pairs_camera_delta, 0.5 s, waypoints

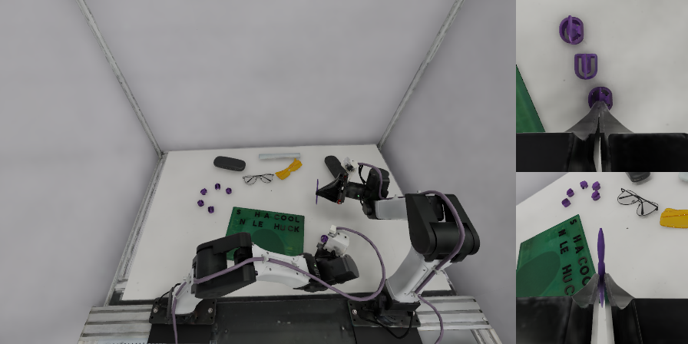R 231 72 835, -92 -21 34, 40 -45 80, 6. L 234 303 771, 43 -9 90, 85 37 -37, 1. Camera 825, -3 -65 -76

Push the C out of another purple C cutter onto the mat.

R: position x=+0 y=+0 z=+0 grip=-6 | L: position x=+0 y=+1 z=+1 rotation rx=+0.0 ry=-0.1 rz=+0.1 grip=+31
